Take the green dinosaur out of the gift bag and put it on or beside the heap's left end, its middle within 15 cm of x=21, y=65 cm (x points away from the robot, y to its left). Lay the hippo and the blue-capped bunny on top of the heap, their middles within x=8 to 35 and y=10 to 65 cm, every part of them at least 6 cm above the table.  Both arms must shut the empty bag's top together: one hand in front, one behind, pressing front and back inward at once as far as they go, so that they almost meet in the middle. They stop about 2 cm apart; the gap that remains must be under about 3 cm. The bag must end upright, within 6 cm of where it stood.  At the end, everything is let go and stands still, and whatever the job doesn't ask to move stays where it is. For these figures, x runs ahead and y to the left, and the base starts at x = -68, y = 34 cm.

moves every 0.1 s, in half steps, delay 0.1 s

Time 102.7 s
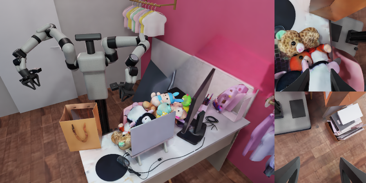C535 R324661485546588486496486401050e332586568 L470660450458591501460481590026e504596534

R545508483494494499487 L457512480510508502494
R556510479492492499487 L452510473512508500494
R573510476489490496493 L437512467514512502495
R547508484492494499500 L449512479512512502500e487524445
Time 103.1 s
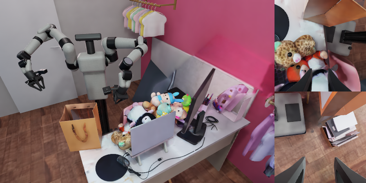C535 R335663481548586484501481402036e332586568 L461661445457590510466473590019e502598523

R548508482492494499488 L455512478510510502494e485524447
R559510478492492499488 L451514475512510502494
R575512474490488496493 L436516471516512503495
R550508482492492497500 L449510479510510502500
